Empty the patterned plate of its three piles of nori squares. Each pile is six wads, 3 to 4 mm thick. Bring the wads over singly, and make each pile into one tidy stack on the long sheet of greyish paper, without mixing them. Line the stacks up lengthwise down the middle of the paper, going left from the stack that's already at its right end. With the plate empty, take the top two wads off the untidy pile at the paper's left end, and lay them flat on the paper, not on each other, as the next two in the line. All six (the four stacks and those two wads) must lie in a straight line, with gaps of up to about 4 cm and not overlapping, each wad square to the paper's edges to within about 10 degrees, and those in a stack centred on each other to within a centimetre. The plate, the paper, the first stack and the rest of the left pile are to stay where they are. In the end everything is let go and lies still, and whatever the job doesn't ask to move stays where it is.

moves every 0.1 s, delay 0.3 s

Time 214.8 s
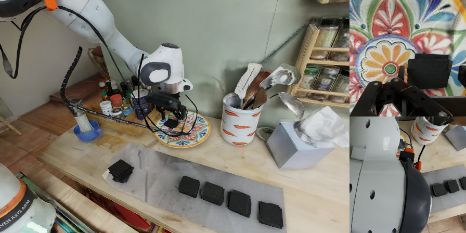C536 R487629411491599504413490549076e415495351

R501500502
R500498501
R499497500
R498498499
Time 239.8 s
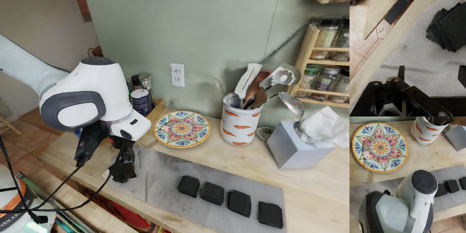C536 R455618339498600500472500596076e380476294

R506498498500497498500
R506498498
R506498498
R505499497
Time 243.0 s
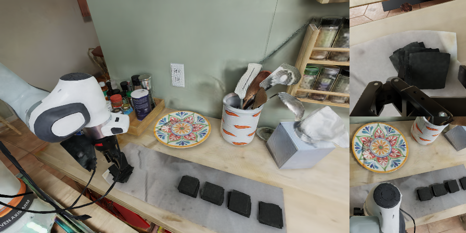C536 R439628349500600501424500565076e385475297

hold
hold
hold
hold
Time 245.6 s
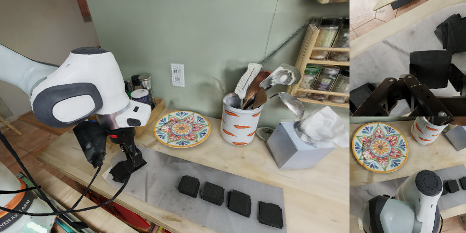C536 R462611337502600502441500581050e378478285

R500500498
hold
hold
R500498500
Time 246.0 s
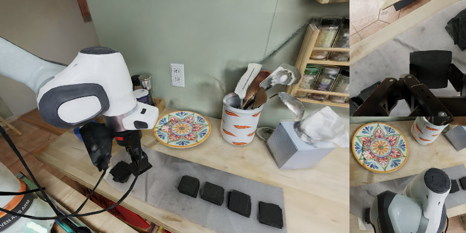C536 R465611335502600500443501582050e380477287

hold
hold
hold
hold
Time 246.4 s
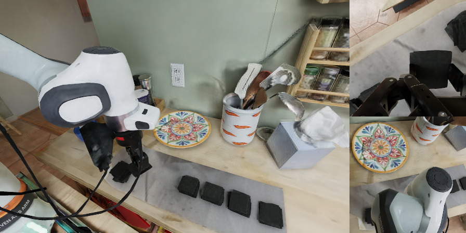C536 R465611335500600500443500582050e380477288

hold
hold
hold
hold
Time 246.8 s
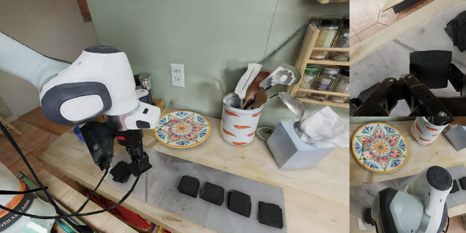C536 R465611335499600500442500582050e381477288

R505496500500506499490
R510493501500512499490
R525488503500525499490
R537486503500536500490
R550503504499546500490
R558522504497552501490
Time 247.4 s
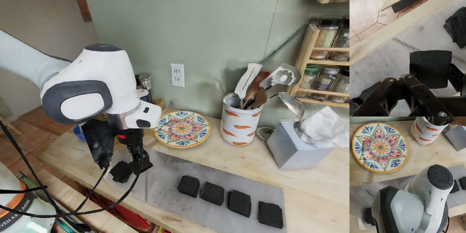C536 R467609336500600501450499586050e382477290

R548547503496554501490
R539565500494554500490
R526566494493546499490
R519558490493539499490
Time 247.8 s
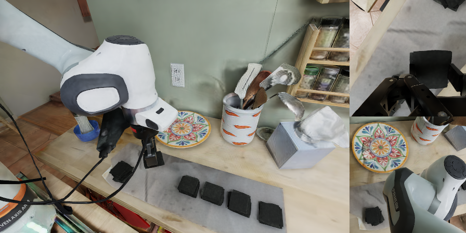C536 R479610339498600506496494600050e390476302

R514542490494526498490
R512530492496516498490
R510519494497509497490
R509512494498505497490
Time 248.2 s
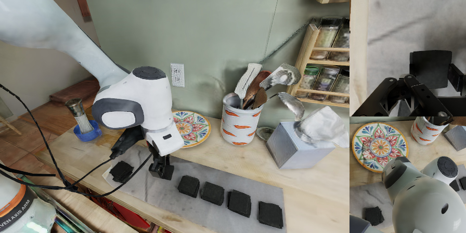C536 R483629339497600502537499593050e404480325

R508506493499503497490
R508502493500503498490
R507500493500502498490
R507499493
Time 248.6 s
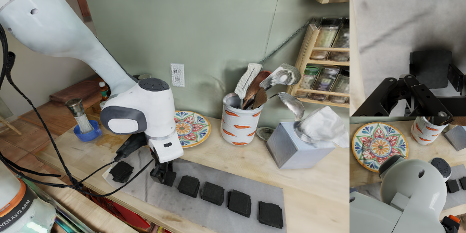C536 R484633340498600500541501591050e407482331

R505499493
R505499493
R504500494500501498527
R503500496500500498527
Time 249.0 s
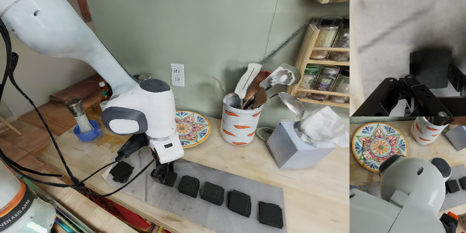C536 R485633339498600500542501591050e408483332

R501500498500500499526
R499501499500500500517
R498501500500500500509
R498501500
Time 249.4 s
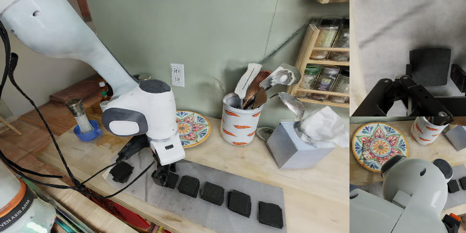C536 R486633338500600500543500590067e408483331

hold
hold
hold
hold
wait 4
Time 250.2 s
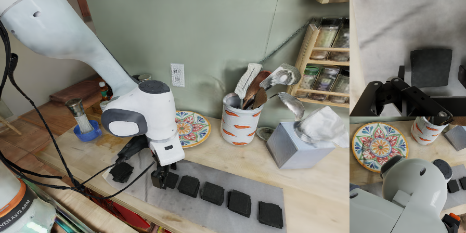C536 R486633338500600500543500590076e407482330

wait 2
R500495500
R500491500
R498481501500494500500
R496472501500489500500
R482465504500479501500
R468461507501472502500
R450464511502463502500
R437469513502456502500
R428478515503450503500
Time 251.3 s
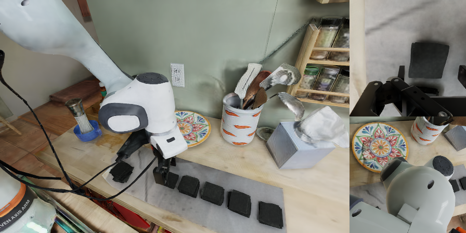C536 R485626338501600498524502597076e403479323

R425484515503446503500
R425490516503445502500
R427495515502445502500
R433501512501449501500
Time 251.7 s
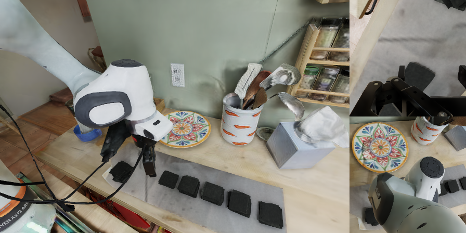C536 R468620343501600498475502597076e392476305

R440506510500454501500
R455513507500464500500
R468518505500472500500
R483518502500483500500
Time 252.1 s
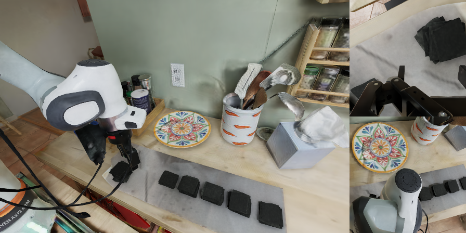C536 R449621348500600500429500571076e385476293

R493517500499490500500
R500514497498495499500
R503513496498497499500
R504511496
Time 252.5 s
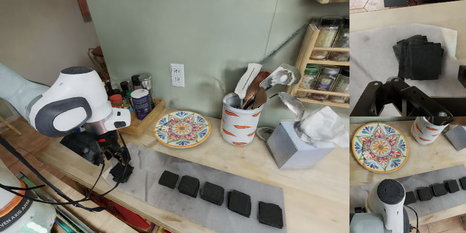C536 R440626350499600502415499553076e384476292

R504509496
R504507496
R504506497
R504505497
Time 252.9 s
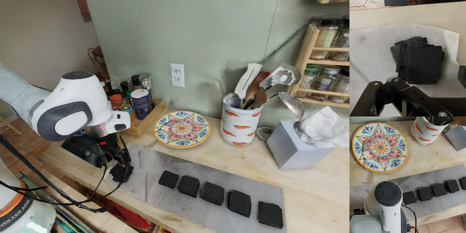C536 R440628350500600501414499552076e387476295

R504505497
R504504497
R504504497e509501500
R503503497e509501499
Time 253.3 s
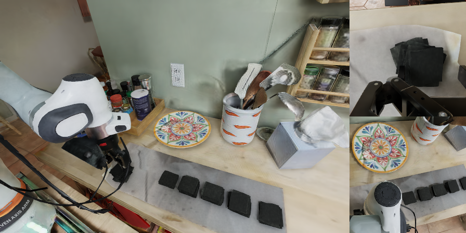C536 R440629350500600501414499552076e388476296

R504503497
R505501499
R505500500
R503500500
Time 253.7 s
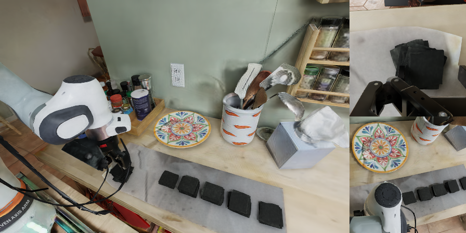C536 R439630349499600501414499550076e389476296

hold
hold
hold
hold
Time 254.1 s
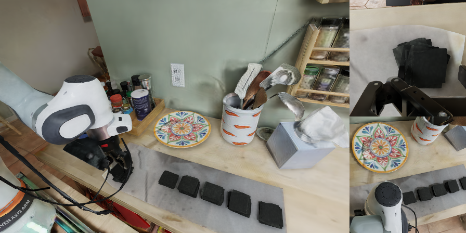C536 R441630349500600500414500551076e390476297

hold
hold
R500500499500500501460
R500500499500500501460
R499500499500500501461
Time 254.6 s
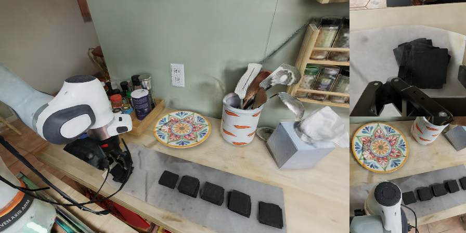C536 R441630349500600500414500551076e390476297

R499500500500500500471
R499500500500500500480
R499500500500500500489
R499497500500500500490
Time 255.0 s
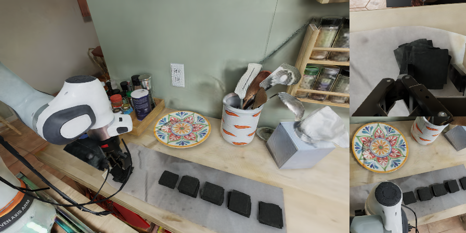C536 R441630349500600500414500552045e390476297

R499495500500500500490
R500488501500503500490
R501482502500506500490
R510474505501517500490
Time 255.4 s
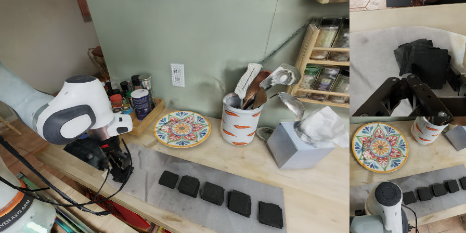C536 R441630349500600500414500552044e390476296

R518468508502526499490
R533470513502534499490
R544475517502537499490
R542484516500533500490
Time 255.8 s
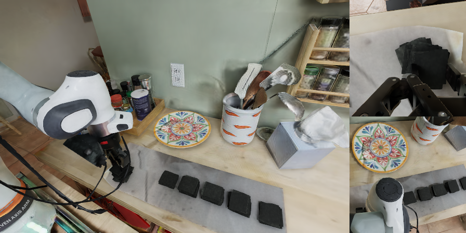C536 R444624350500600499424500565044e388477292

R535493513499527500490
R521500508497517500490
R511504504497510500490
R504504502498505501490
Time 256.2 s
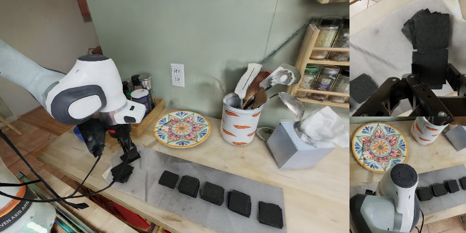C536 R456618354500600502448498585044e388476293

R501503503499503501490
R500501503
R500501503
R500501502
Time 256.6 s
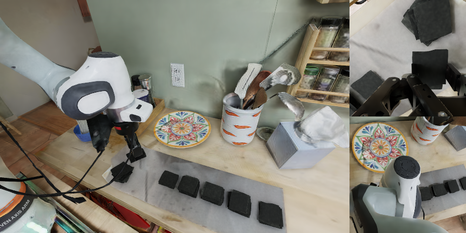C536 R457618354500600500452500588044e389476297

hold
hold
hold
hold
